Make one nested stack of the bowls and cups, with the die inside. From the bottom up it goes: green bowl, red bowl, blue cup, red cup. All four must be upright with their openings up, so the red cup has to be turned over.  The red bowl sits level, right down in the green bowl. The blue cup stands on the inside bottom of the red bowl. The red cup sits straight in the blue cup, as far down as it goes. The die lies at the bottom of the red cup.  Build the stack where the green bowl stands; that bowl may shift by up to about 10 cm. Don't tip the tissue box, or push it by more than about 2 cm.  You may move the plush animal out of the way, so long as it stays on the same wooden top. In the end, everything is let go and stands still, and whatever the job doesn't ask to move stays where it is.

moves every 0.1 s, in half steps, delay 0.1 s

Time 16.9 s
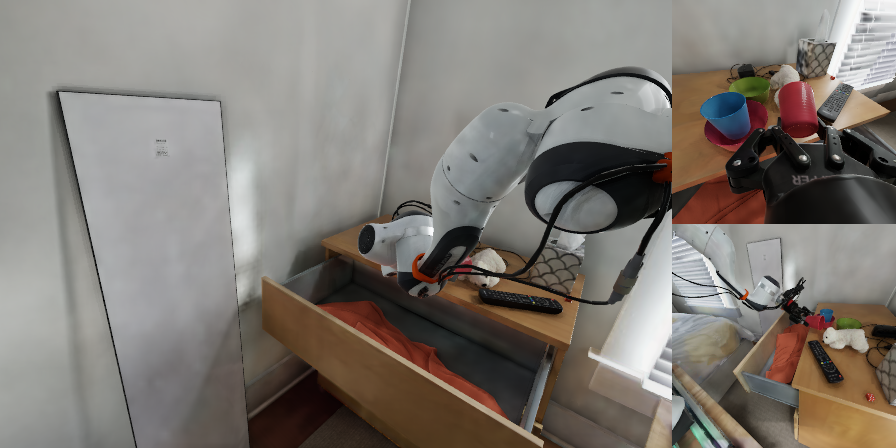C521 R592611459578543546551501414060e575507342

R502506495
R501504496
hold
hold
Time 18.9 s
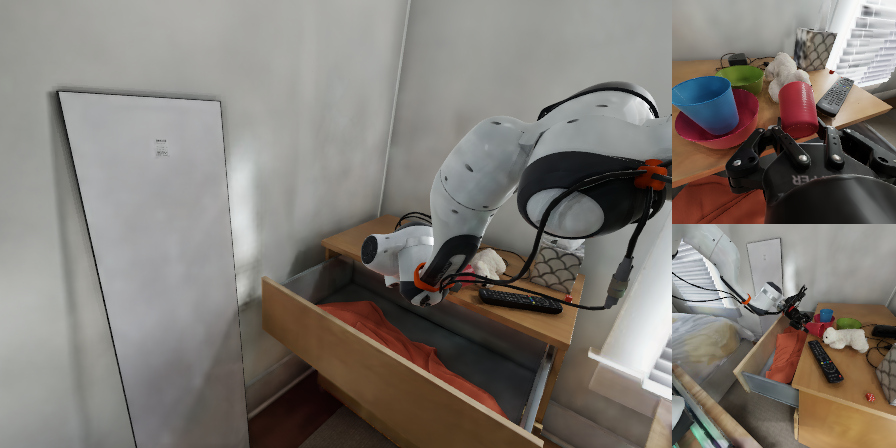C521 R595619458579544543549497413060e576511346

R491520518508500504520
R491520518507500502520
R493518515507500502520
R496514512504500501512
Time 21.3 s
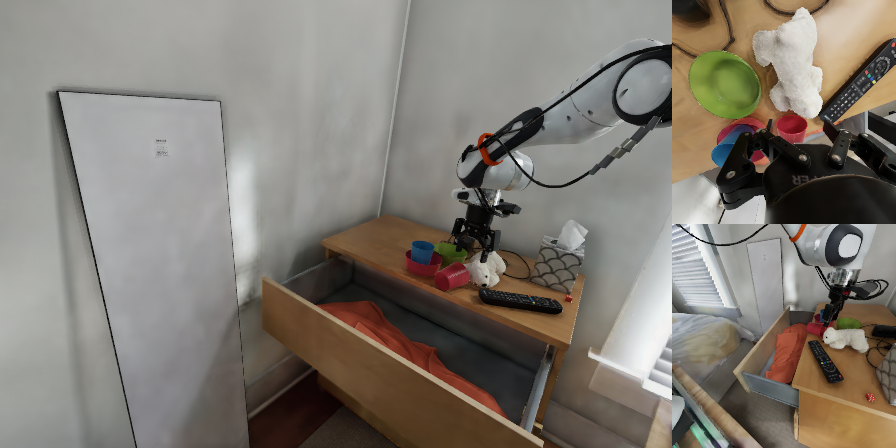C521 R610608471497600491545493411088e626487371

R476500481493490505500
R483498481493490505500
R488498485495492504500
R492498490497494503500
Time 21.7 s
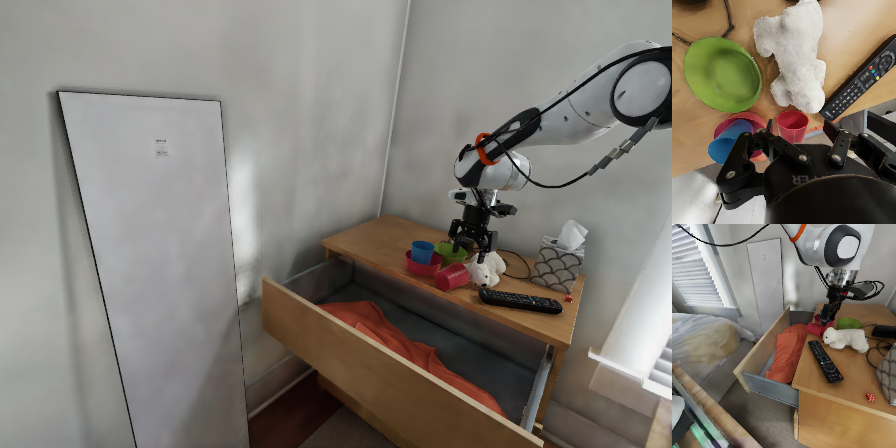C521 R607608470496599488548492413088e626488371

R495498493
R499498496
hold
hold
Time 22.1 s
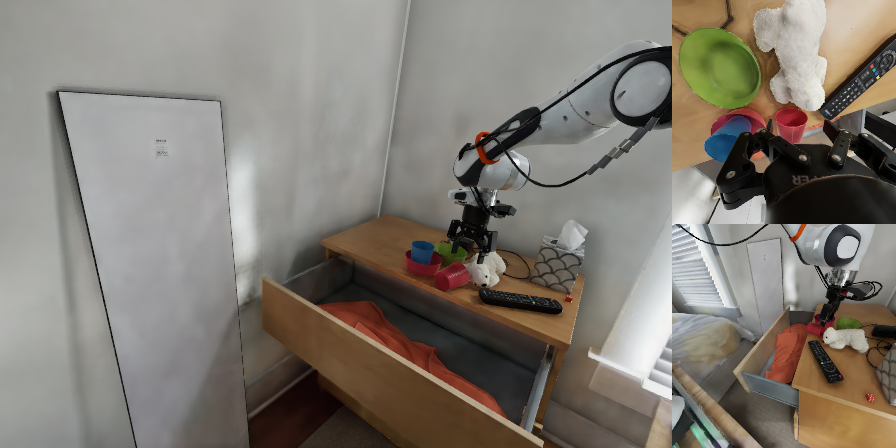C521 R606608469495599487550491414088e626488371

hold
R496514499503500501500
R491528499506498504500
R489552499506498506500
R489574499508498506500
R496578499508500504500
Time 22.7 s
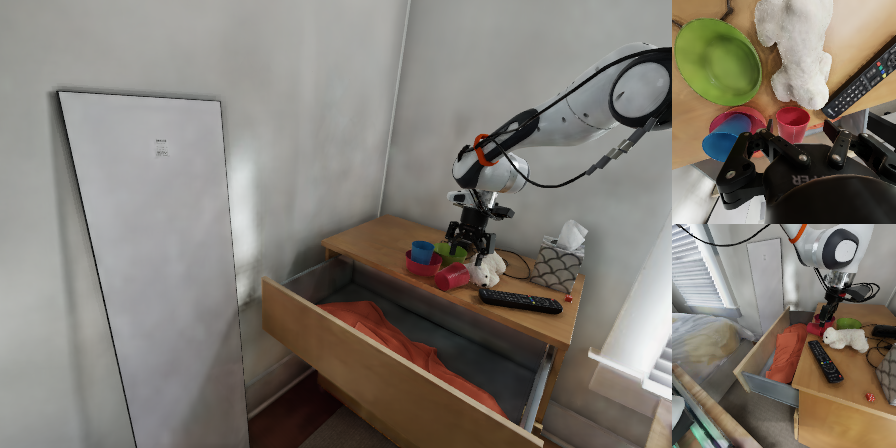C521 R605611468493599487551493414088e626489372

R499574498508500504500
R503552501507500502500
R503532503505502502500
R504516505505502502500
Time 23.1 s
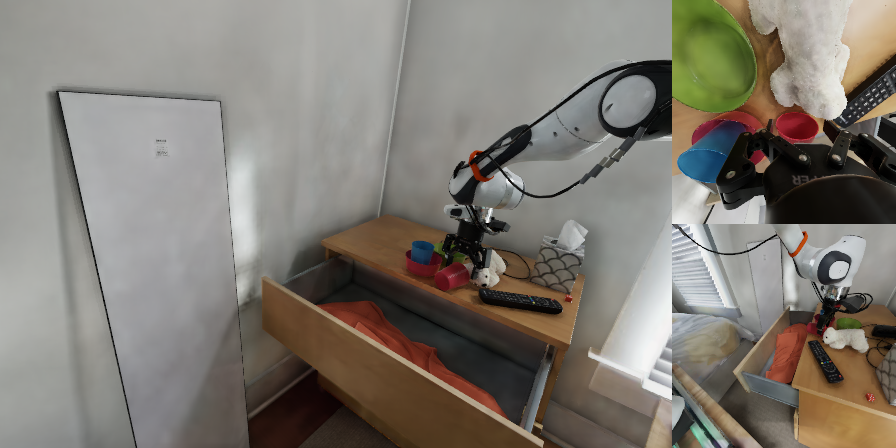C521 R604620467493599488552494415088e625492374

R502508506505502502500
R503506508507502502500
R503506508507500502500
R502506506505500502460
R503508503505500502460
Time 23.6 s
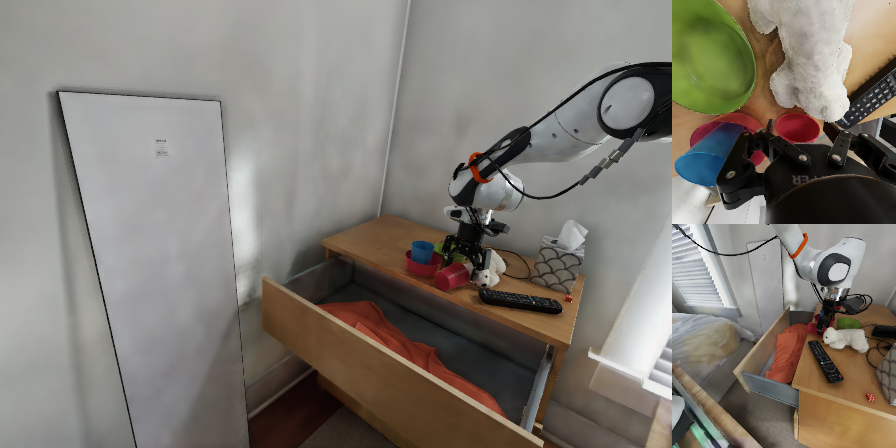C521 R604621468492599489552494415087e625493375

R504508501504502501460
R504506499503502501460
R503506497502500499460
R503506497502500499460
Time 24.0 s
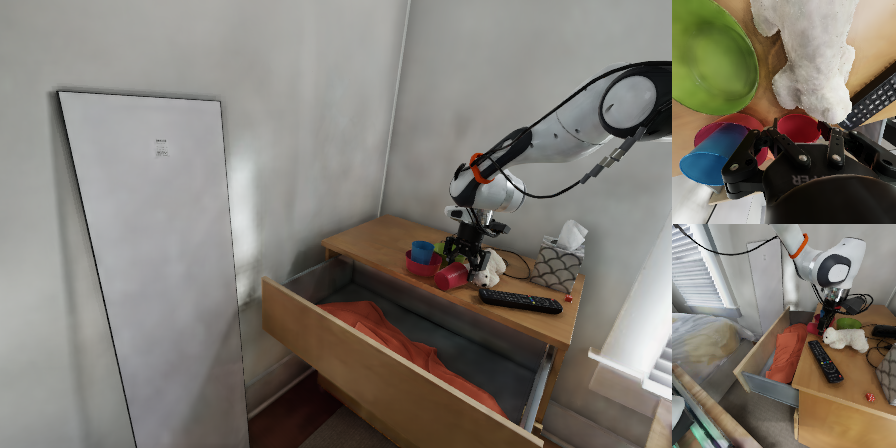C521 R604621468491599490551496414072e626492375

R503506497499500498460
R503506497
R503490497
R503474497501500497490
R501436497504498492490
R501398497507498489490
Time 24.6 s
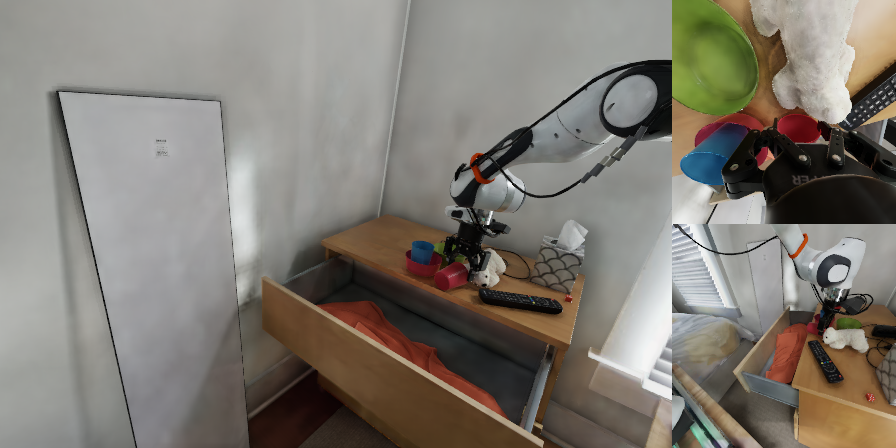C521 R604621469491599491551497414072e626491374

R494360506519494474490
R486340509528494459490
R474344517541492441490
R464360523552492431490
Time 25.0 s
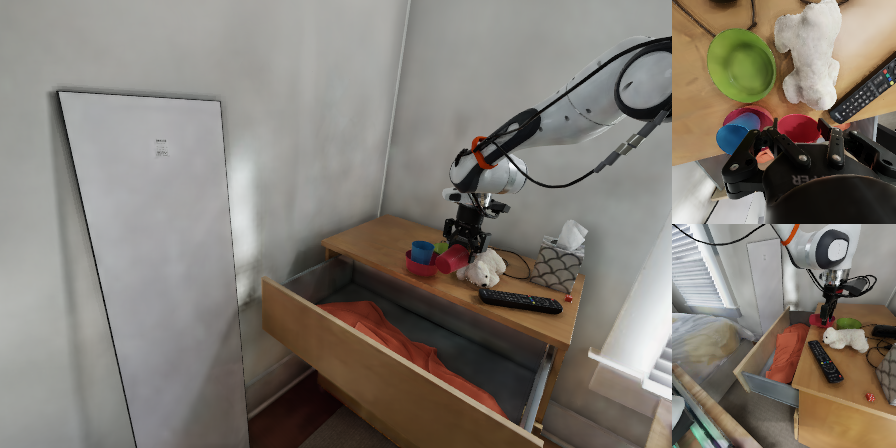C521 R602605473502600501555500417072e623485368

R458386531559490427490
R461404539561490426490
R465424550564490427490
R467432562566492428490
